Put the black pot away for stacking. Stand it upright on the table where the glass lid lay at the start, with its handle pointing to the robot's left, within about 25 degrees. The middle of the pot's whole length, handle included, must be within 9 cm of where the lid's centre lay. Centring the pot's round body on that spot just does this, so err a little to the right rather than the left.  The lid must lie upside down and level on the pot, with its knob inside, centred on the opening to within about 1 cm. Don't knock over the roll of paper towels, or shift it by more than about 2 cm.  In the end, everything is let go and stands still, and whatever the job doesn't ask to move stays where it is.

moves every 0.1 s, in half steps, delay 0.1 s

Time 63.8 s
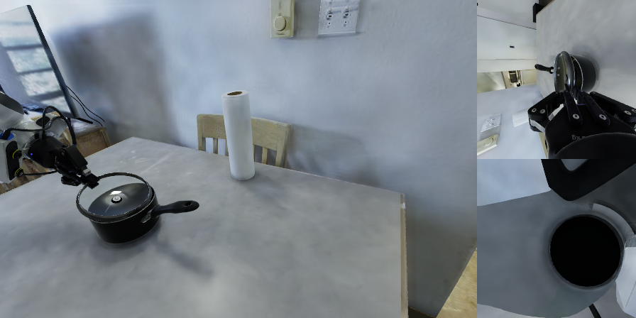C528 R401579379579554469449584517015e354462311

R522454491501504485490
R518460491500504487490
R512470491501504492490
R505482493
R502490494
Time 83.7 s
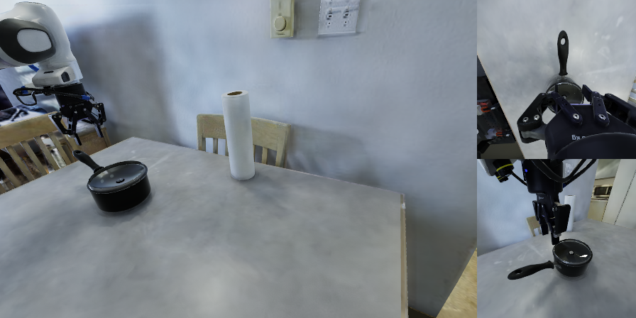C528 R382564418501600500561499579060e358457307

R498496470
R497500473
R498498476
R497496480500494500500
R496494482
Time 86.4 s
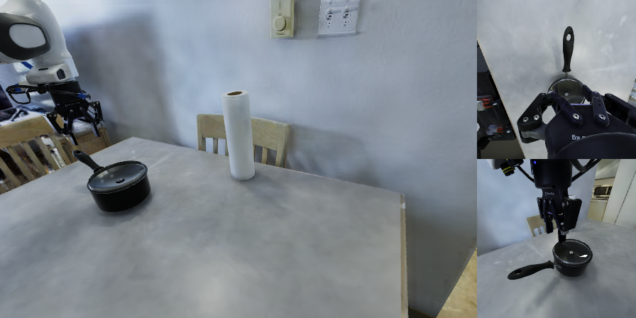C528 R382562414501600500559500581060e358454304

done
